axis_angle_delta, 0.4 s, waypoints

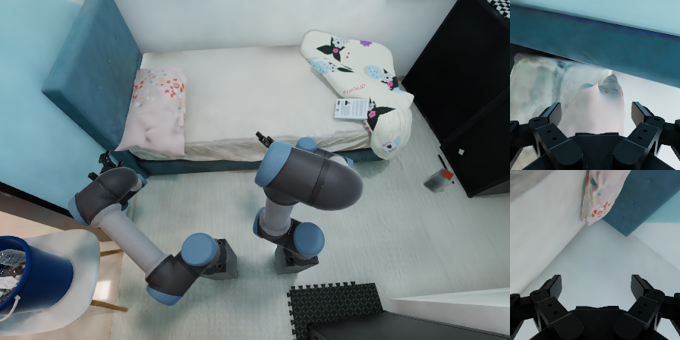R 501 -82 319, 85 51 -13, -22 57 79, 85. L 593 757 97, 96 6 -26, 24 27 93, 85. Camera -149 -3 1231, 46 -3 -89, -8 -100 -1

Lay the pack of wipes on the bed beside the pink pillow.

right position: -3.3 -9.0 5.9; rotation: -0.38 0.21 -0.90 9.6; gripper: 8.5
left position: 0.0 0.0 0.0; rotation: -0.02 0.18 0.98 0.1; gripper: 8.5
